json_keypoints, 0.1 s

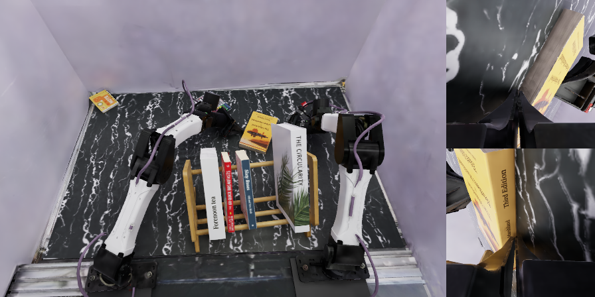R 480 -212 10, 36 77 -53, -22 -48 -85, 0. L 519 -79 10, 35 -69 -63, 29 -56 77, 0. Camera -119 4 830, 56 -1 -83, -4 -100 -2
{"right": {"points": [436.4, -303.7, 73.5, 481.9, -207.0, 18.2, 477.5, -216.6, 1.2]}, "left": {"points": [476.6, 3.4, 86.5, 522.0, -84.7, 18.2, 516.2, -73.4, 2.7]}}

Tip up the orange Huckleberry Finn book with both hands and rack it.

{"right": {"points": [438.9, -296.6, 91.3, 483.7, -193.2, 46.8, 477.1, -207.9, 18.1]}, "left": {"points": [469.4, -9.2, 75.9, 514.0, -96.5, 6.0, 508.2, -85.0, -9.3]}}
